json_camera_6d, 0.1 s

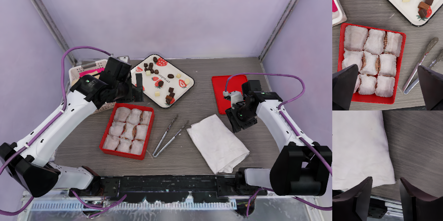R 316 77 818, -4 32 95, 91 -37 16, 42. L -143 -56 740, 11 -17 98, 99 -4 -12, 89. Camera 858, -2 -50 -87
{"right": {"position": [0.316, 0.077, 0.818], "rotation": [-0.405, -0.872, 0.276, 0.913, -0.373, 0.163], "gripper": 0.042}, "left": {"position": [-0.143, -0.056, 0.740], "rotation": [-0.059, -0.984, -0.168, 0.992, -0.039, -0.118], "gripper": 0.089}}

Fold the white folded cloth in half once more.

{"right": {"position": [0.316, 0.087, 0.825], "rotation": [-0.479, -0.826, 0.298, 0.875, -0.426, 0.229], "gripper": 0.040}, "left": {"position": [-0.143, -0.056, 0.740], "rotation": [-0.059, -0.984, -0.168, 0.992, -0.039, -0.118], "gripper": 0.089}}
